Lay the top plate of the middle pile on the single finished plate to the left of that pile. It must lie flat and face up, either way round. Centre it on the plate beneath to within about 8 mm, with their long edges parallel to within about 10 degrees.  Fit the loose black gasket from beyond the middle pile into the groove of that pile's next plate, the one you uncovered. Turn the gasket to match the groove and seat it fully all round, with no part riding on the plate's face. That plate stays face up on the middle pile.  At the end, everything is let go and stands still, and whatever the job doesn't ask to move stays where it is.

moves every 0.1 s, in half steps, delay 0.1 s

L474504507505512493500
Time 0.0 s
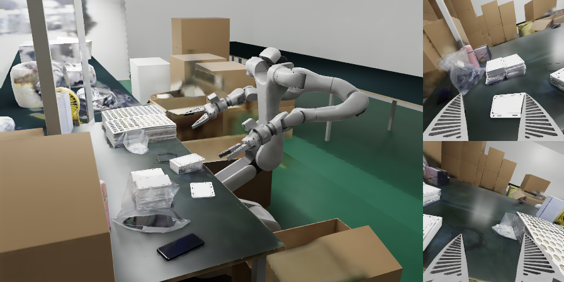C519 R458656781412537470458469586119e620618809 L506661651416539464475530592119e653594654

L450510515507522488500
L426510528507536481500
L414512536508546479500e428520431
L417512535503550480500e412500421
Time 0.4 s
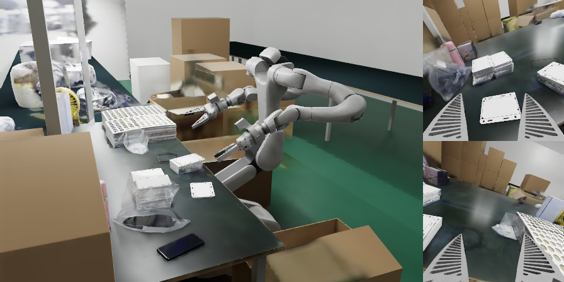C519 R458656781412537470458469586119e620618809 L494665657416552487501525597119e645594646

L424510534499550480500
L435512538494552481500
L440512540494552483500
L449514539491552484500
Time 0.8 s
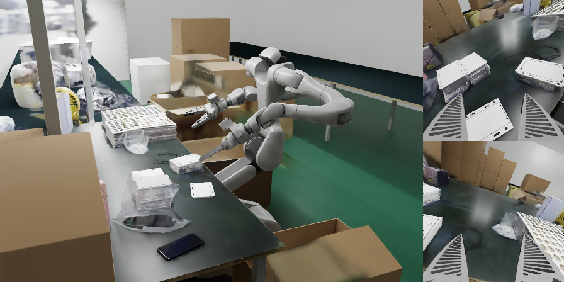C519 R458656781412537470458469586119e620618809 L482669666425564516538522590119e625589633

L451508540490554486500
L459510540490554488500
L462508539487554489500e390488474
L455492530485554494500
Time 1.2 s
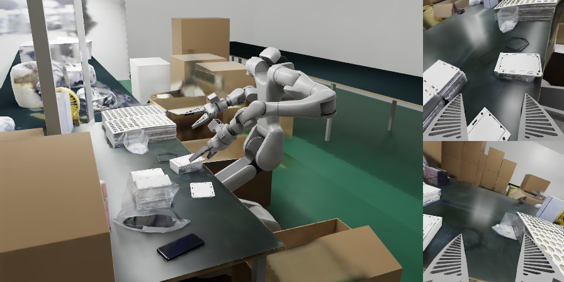C519 R458656781412537470458469586119e620618809 L478676676443573537569518570119e607582626

L441476533484562496500e392598469
L435472544481576495500e364620471
L430472564479588492500e326618476
L429470582477598492500e290594484
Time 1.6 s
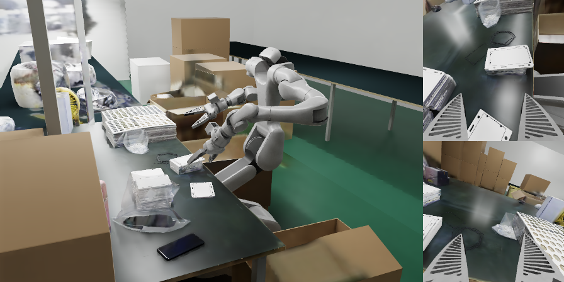C519 R458656781412537470458469586119e620618809 L477679677453576545581518555119e596590623

L429470593473606492500e265564496
L436472593469610493500e252522508
L445474584466608494500e251458517
L452476567465602498500e263404530
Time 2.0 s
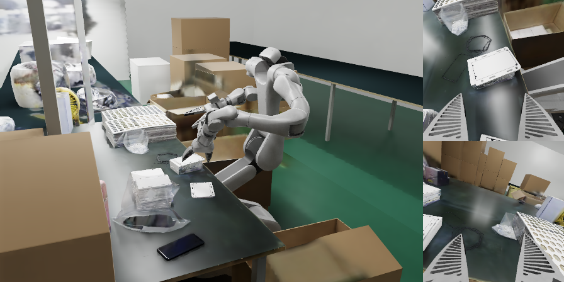C519 R458656781412537470458469586119e620618809 L473680691480581556598514514119e572597624

L454476549466594500500e282370547
L457476535467586503500e302358568
L458474532471578504500e324360590
L457472535476572506500e348378610
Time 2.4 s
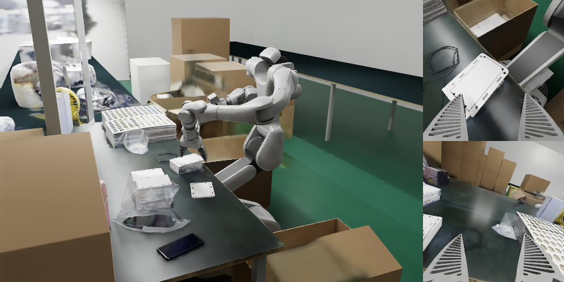C519 R458656781412537470458469586119e620618809 L472684701511589544592507461119e540584634

L456472543483562506500
L474486552486556503500
L484494556487552501500
L487496546490542503500
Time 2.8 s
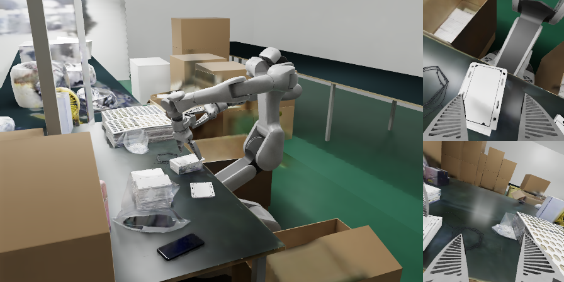C519 R458656781412537470458469586119e620618809 L468683709525593528570502429119e518569656

L488494538492534504500
L497498520496518500500e480488561
L496494511497506501500
L495496502
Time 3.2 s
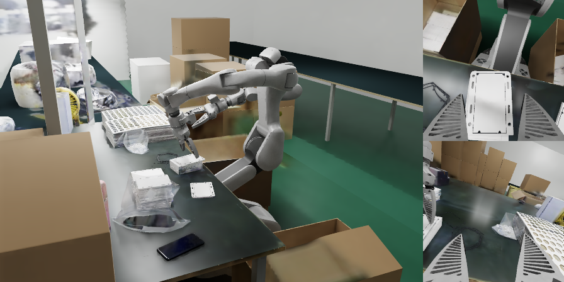C519 R458656781412537470458469586119e620618809 L467682713528594520559500419119e512567670

hold
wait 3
L496520505
L495542509
L500546506
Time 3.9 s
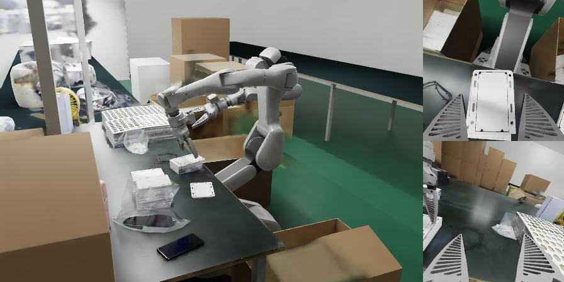C519 R458656781412537470458469586119e620618809 L465685714527594521560501420119e511568672

L504536501
L504520500e494504523
L504510500e497496520
L494494504
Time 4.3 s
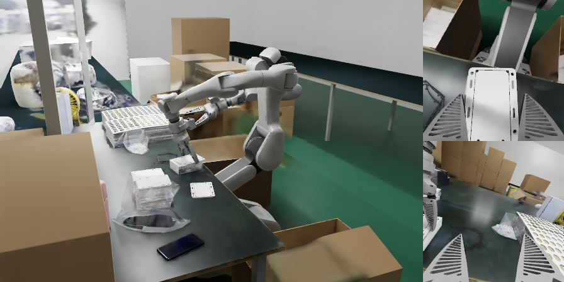C519 R458656781412537470458469586119e620618809 L466690714528594520559500420119e510571675

L497496503
hold
hold
hold
L500498500502502501469
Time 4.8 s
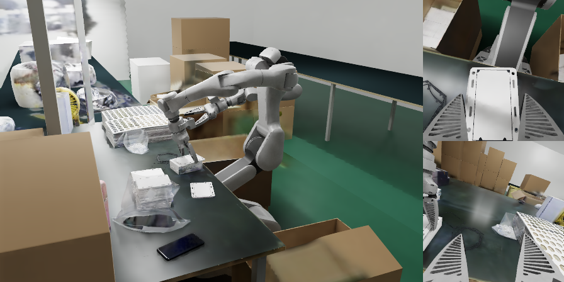C519 R458656781412537470458469586119e620618809 L466690714528594520559500419119e510570676

L500498500502502501469
L498498499500500500486
L498500499500500500490e498496510
L502484494500498500490e502478505
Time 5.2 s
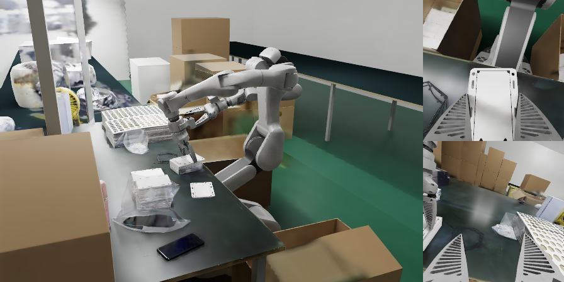C519 R458656781412537470458469586119e620618809 L466690714528594521559501419099e510568675

L502464490500496500490
L512458455500478500490
L522466417500462500490
L526478388500450500490
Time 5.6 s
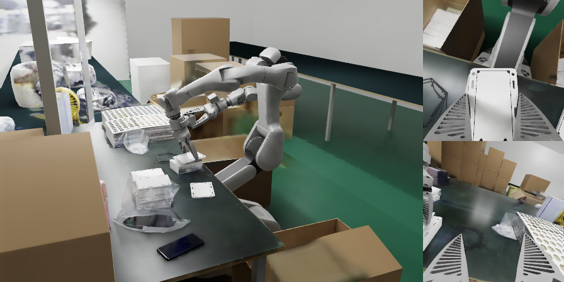C519 R458656781412537470458469586119e620618809 L469684707525594524569501427099e515561668

L529486381500444500490e568438402
L532492378500442500490e576448404
L529490381499442502490
L529492381500442500490
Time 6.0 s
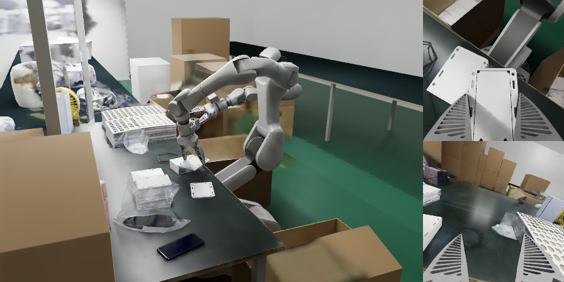C519 R458656781412537470458469586119e620618809 L475683683514594531591500459099e528551649

L530492383502442501490
L529506383502442501490e595500422
L530518383502442501490e595514427
L528550406500454500490
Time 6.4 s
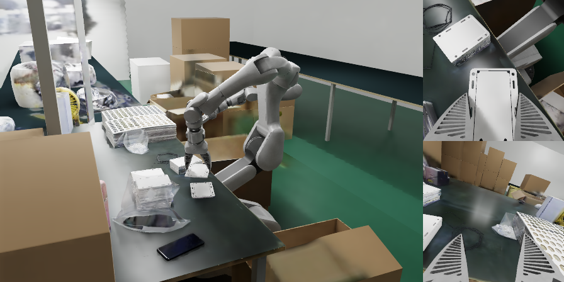C519 R458656781412537470458469586119e620618809 L480684660500594535600501497099e543549635

L521570431500468500490
L517568466501484498490
L515562482499494497490
L510544495
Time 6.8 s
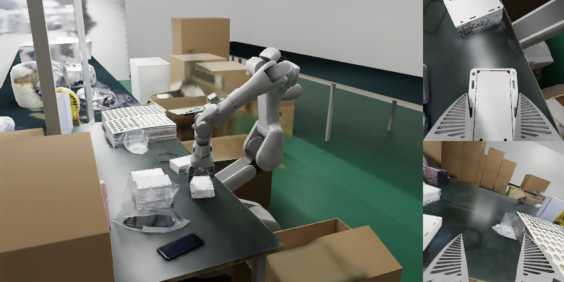C519 R458656781412537470458469586119e620618809 L482695651495594534599501511099e548555630

L506530500e495524496
L504516500e500516496
L512514496
L510510495
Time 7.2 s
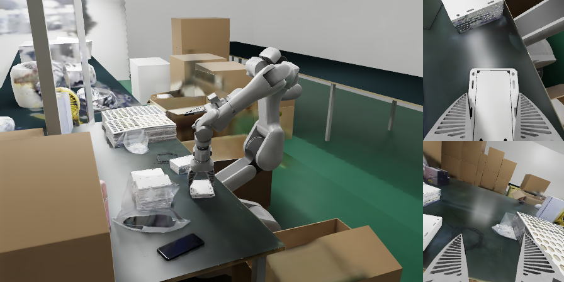C519 R458656781412537470458469586119e620618809 L482698652495594534599502510099e547558630

L508508495
L508508495
L508508495
L506504496
L503502497
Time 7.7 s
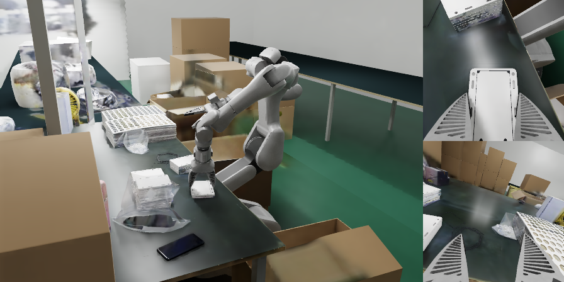C519 R458656781412537470458469586119e620618809 L483699652495594534599501511099e547558630

hold
hold
hold
L498500499500500500516
L498500499500500500517
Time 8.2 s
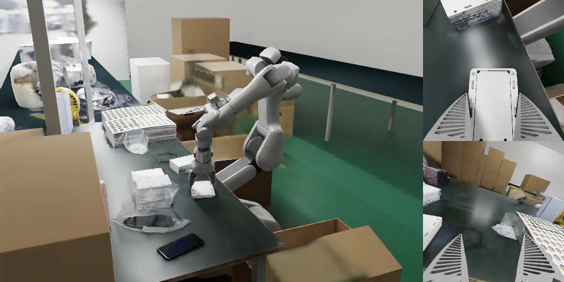C519 R458656781412537470458469586119e620618809 L483699651495594534599501511102e547558630

L499500502500500500513
hold
hold
hold
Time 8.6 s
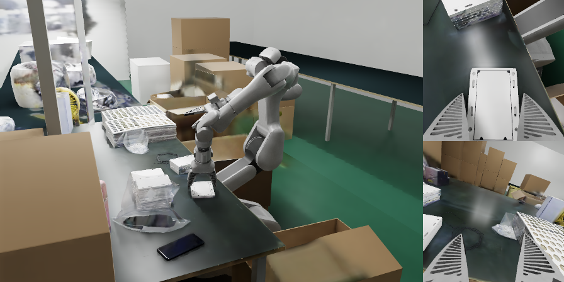C519 R458656781412537470458469586119e620618809 L483699651495594534599501511114e547558630

hold
L499492502
L500486500
L500472500
L501464498
L498474499
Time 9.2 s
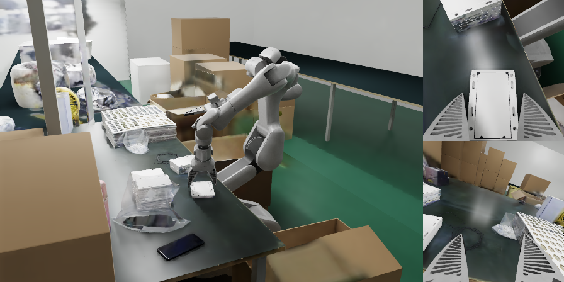C519 R458656781412537470458469586119e620618809 L483695652496594534599501510114e548556629

L498488499
hold
hold
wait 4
L478490524500484500460
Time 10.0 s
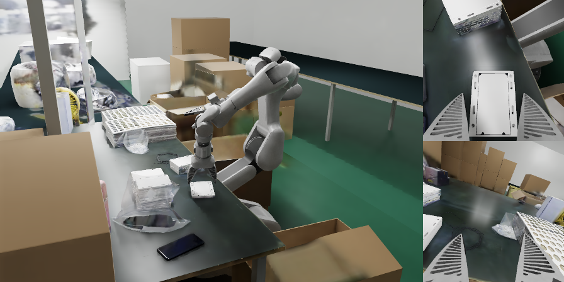C519 R458656781412537470458469586119e620618809 L483694651495594534599501511114e549554630

L459478549500470500460
L436466574500458500460
L426460586500450500460
L426462586498450499460e476484519
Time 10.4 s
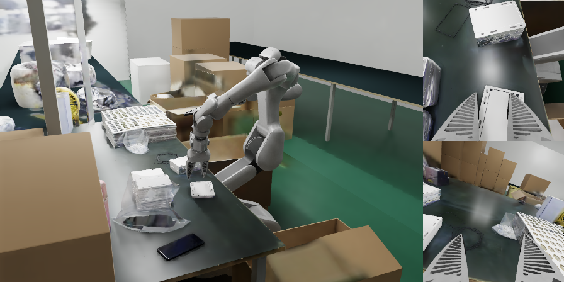C519 R458656781412537470458469586119e620618809 L471688665485593533592500540038e547551632

L426468584496450499473e466494522
L431484577497448497489
L429492570497448497500
L415500558497448497500
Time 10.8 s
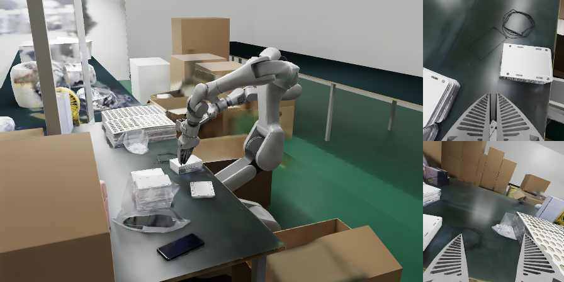C519 R458656781412537470458469586119e620618809 L454680682473593525570501572010e539549639

L405506550497448497500
L396520540496448499500e419550564
L391530536498448499500e420562571
L408566530500450496500
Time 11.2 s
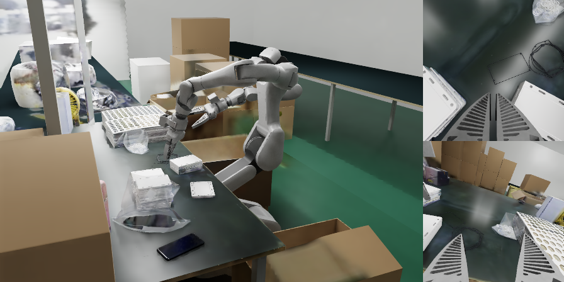C519 R458656781412537470458469586119e620618809 L432680690467593512537501593010e524556651

L414582530499456497500
L439576526500470500500
L464568523499480502500
L481550512500488500500e485548522
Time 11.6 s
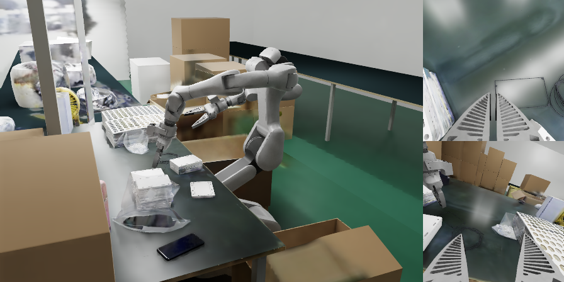C519 R458656781412537470458469586119e620618809 L420694694466594504514501599010e514567664

L486538508502492501500e491538514
L498526499
L498512499
L496502500
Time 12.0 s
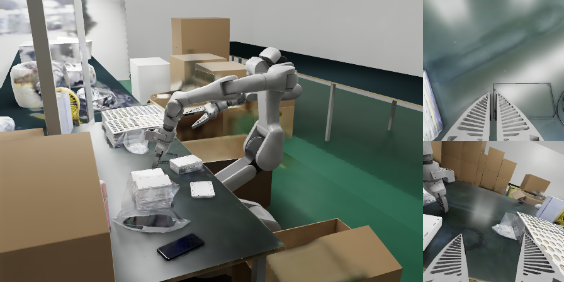C519 R458656781412537470458469586119e620618809 L419698695466594503511501599010e512572666

hold
hold
L496502499
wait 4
L501506498
L503512499498498499500
L503512499
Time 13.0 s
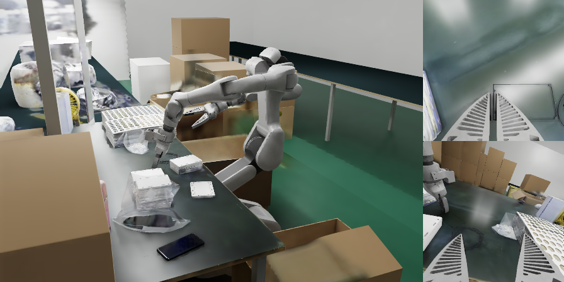C519 R458656781412537470458469586119e620618809 L418700695465594503510501599010e512573667

L502510501
L502506501
hold
hold
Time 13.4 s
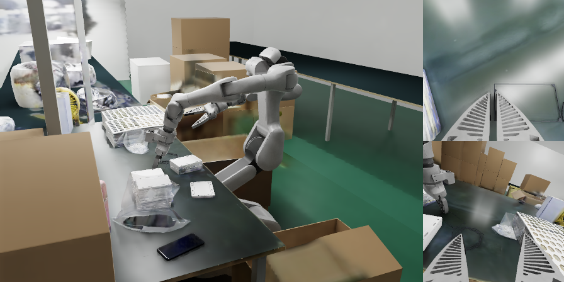C519 R458656781412537470458469586119e620618809 L418701695466594502510501599010e512574667

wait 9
L500502500
hold
hold
L500500500
hold
hold
hold
hold
L502498501
L503494503
L503498503
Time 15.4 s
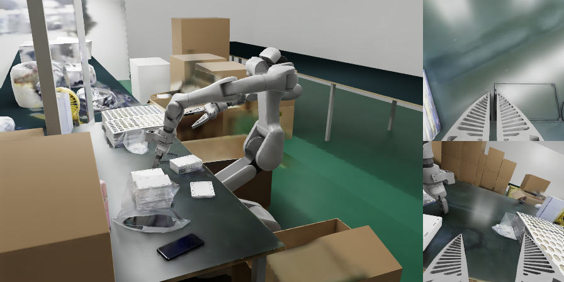C519 R458656781412537470458469586119e620618809 L419701695466594502510501599010e512574667

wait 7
L500500500
L498502499
hold
hold
hold
hold
hold
hold
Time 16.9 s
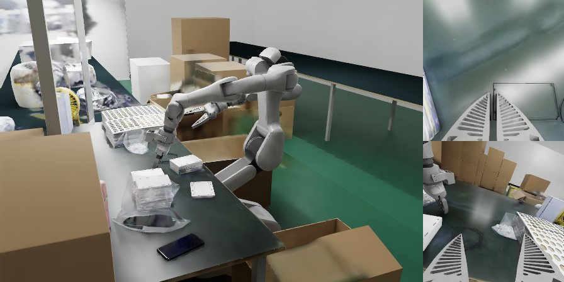C519 R458656781412537470458469586119e620618809 L419701695466594502510501600010e512574667

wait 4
L500502500502500501489
L500504500502500501489
hold
hold
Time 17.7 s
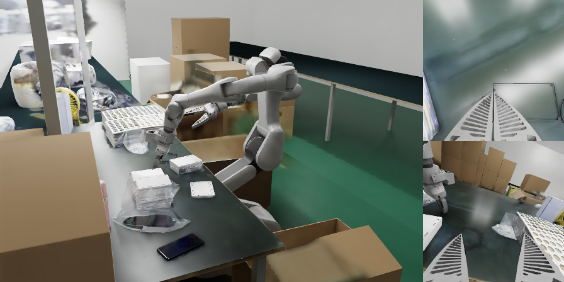C519 R458656781412537470458469586119e620618809 L419701695466594503510500600000e512574666

L502484501
L502468501
L503440503500504500500
L506422502500508500500
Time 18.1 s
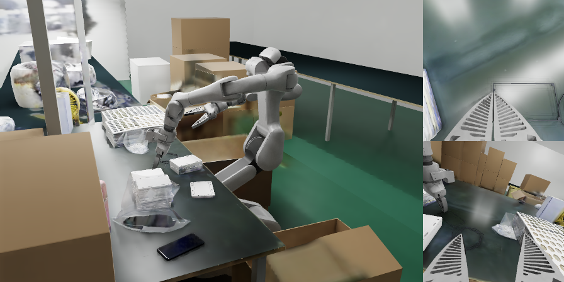C519 R458656781412537470458469586119e620618809 L419696695466594503511501599000e513571665

L511426504500512500500
L516440504500516500500
L511466504500512500500e512486479
L503482499e507500488
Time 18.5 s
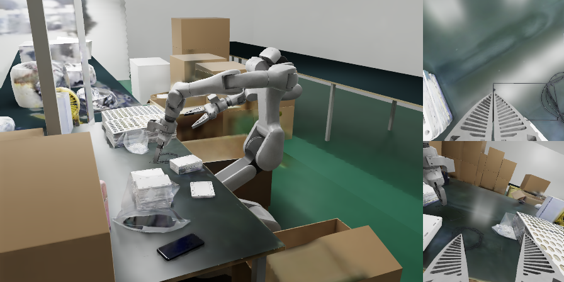C519 R458656781412537470458469586119e620618809 L421684696465594506519501598000e515565662

L507502498
L506504500
hold
hold
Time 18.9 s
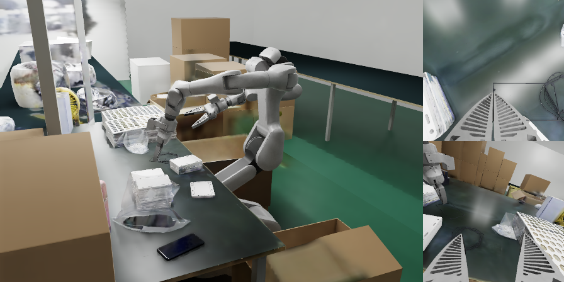C519 R458656781412537470458469586119e620618809 L421685696466594506520501598000e516565660

hold
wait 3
L515500506500514500500
L530500511500530500500
L544496514500544500500
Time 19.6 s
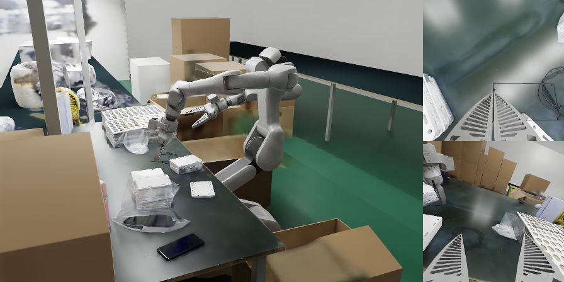C519 R458656781412537470458469586119e620618809 L425685698467594510530501595000e517564658

L552494515500550500500
L558494517501552498500
L558494517500554500500
L553498518500550500500e523494468
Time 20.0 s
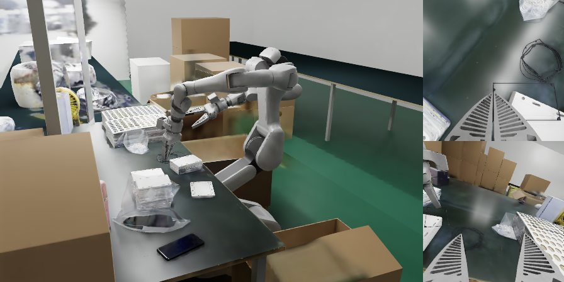C519 R458656781412537470458469586119e620618809 L436686701474594521563501578000e521561653

L546498521502548501500e519498473
L541508517503536499500
L529512513502526501500
L510510508501514503500
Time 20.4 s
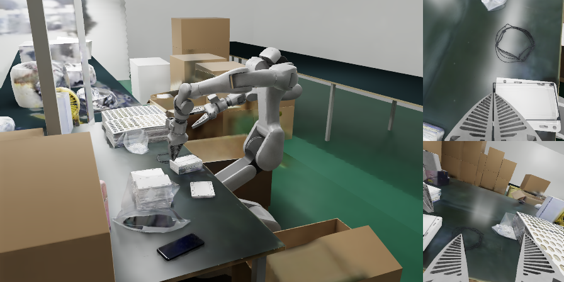C519 R458656781412537470458469586119e620618809 L444687704480594527581501558000e524561649

L505514504500506500500
L501510503
L499506502
hold
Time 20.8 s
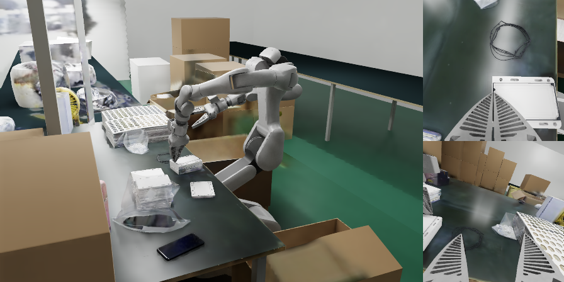C519 R458656781412537470458469586119e620618809 L445689705481594528583501556000e524561649

hold
hold
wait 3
L502502501500502500500
L504504501500504500500
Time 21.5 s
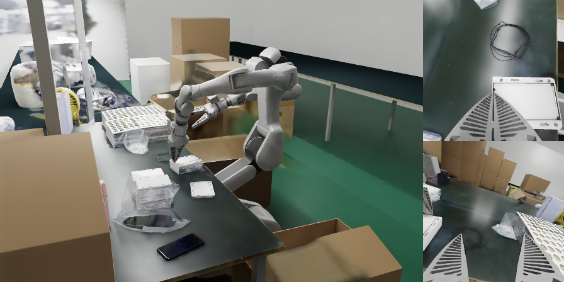C519 R458656781412537470458469586119e620618809 L445689705481594528583501556000e523561649

hold
hold
hold
hold
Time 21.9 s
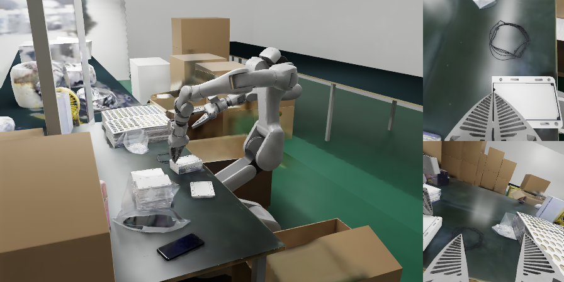C519 R458656781412537470458469586119e620618809 L445689705481594528584501555000e523561649

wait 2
L500500500500500500514
L500500500500500500509
L500500500500500500507
hold
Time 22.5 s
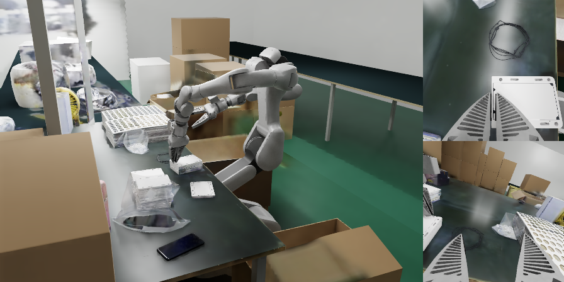C519 R458656781412537470458469586119e620618809 L445689705481594528584501555008e523561649

hold
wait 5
L501478498500500500540
L503458499500500500540
L507432486499500502540
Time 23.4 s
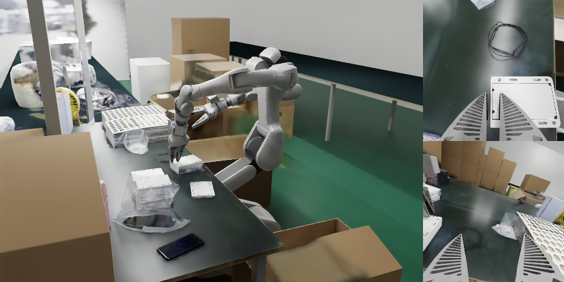C519 R458656781412537470458469586119e620618809 L446686705481594528584501554044e525559648

L514418480500500500540
L517426472500498500540
L517442472501498503540e538478467
L513468483502498501533e526494476
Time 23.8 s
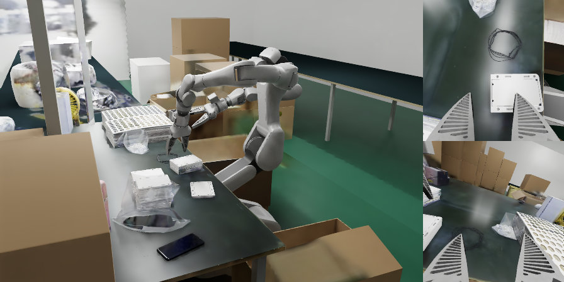C519 R458656781412537470458469586119e620618809 L449673701481594529584501553100e529553645

L505490487500498500519
L500498494498498499507
hold
hold
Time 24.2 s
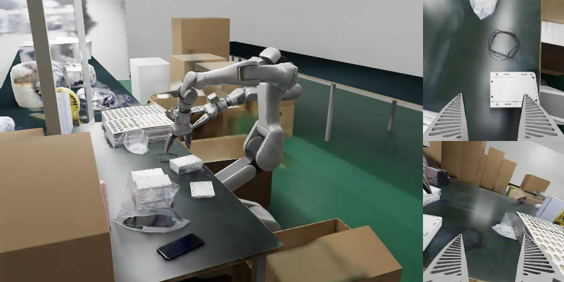C519 R458656781412537470458469586119e620618809 L450672700481594528584501554118e532552643

hold
hold
hold
hold
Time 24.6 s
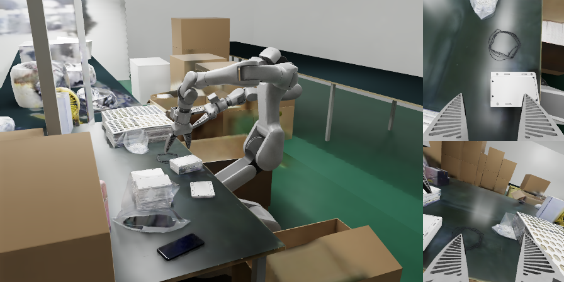C519 R458656781412537470458469586119e620618809 L450672700481594528584501554118e532552643

hold
hold
hold
hold
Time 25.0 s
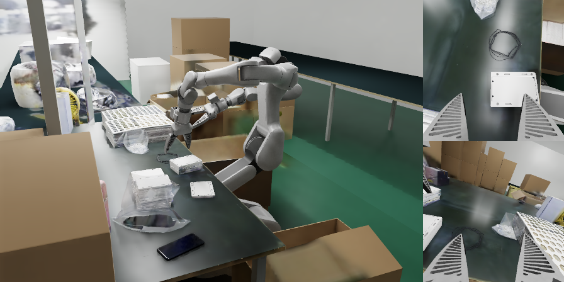C519 R458656781412537470458469586119e620618809 L450672700481594528584501554118e532552643

hold
hold
hold
hold
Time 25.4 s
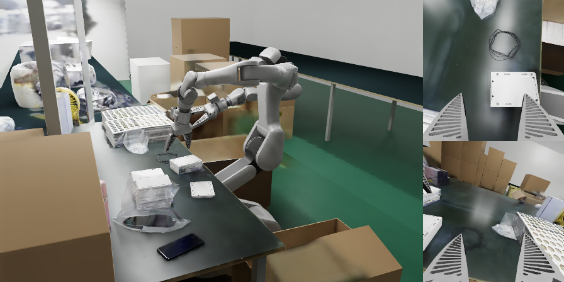C519 R458656781412537470458469586119e620618809 L450672700481594528584501554118e532552643

hold
hold
hold
hold
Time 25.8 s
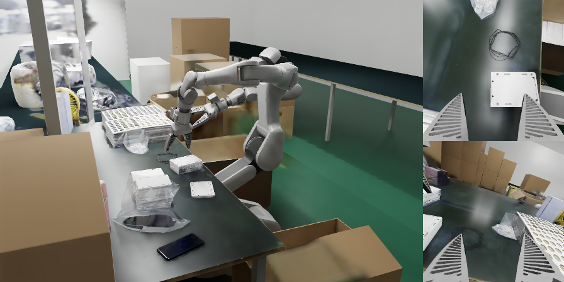C519 R458656781412537470458469586119e620618809 L450672700481594528584501554118e532552643

done
